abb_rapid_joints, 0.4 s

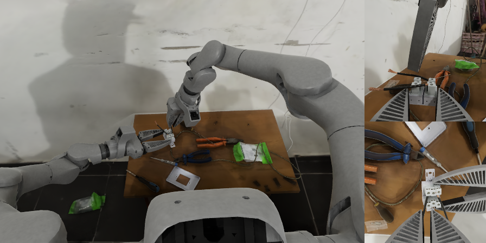R joints 45 -15 -110 -59 -34 50 28, 615 53 152, 20 31 -93, -32 92 24, 12. L joints -12 55 113 -70 -71 -36 -33, 585 86 109, 43 -85 -30, -90 -43 -5, 47. Camera -58 24 917, 67 -1 -75, -5 -100 -3
T_ROB_R: MoveAbsJ [44.7,-14.6,-110.1,-58.9,-34.4,49.8,28.0], vmax, fine, tool0;
T_ROB_R: g_MoveTo 11.5;
T_ROB_L: MoveAbsJ [-12.0,55.3,112.6,-70.4,-70.8,-36.2,-32.6], vmax, fine, tool0;
T_ROB_L: g_MoveTo 46.9;

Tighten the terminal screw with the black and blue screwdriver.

T_ROB_R: MoveAbsJ [47.6,-28.8,-110.5,-77.0,-12.1,42.6,42.6], vmax, fine, tool0;
T_ROB_R: g_MoveTo 12.7;
T_ROB_L: MoveAbsJ [-14.3,57.4,114.2,-74.8,-64.0,-35.7,-25.6], vmax, fine, tool0;
T_ROB_L: g_MoveTo 4.2;
